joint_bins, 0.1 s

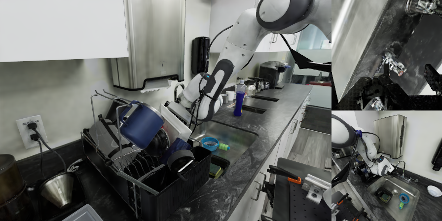R joints -16 42 1 -115 -18 198 73, 726 -150 109, 65 -9 -75, 73 34 60, 56. Camera 241 564 472, 54 -77 -34, -82 -57 -1

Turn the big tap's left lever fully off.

127 130 130 130 128 130 132 162
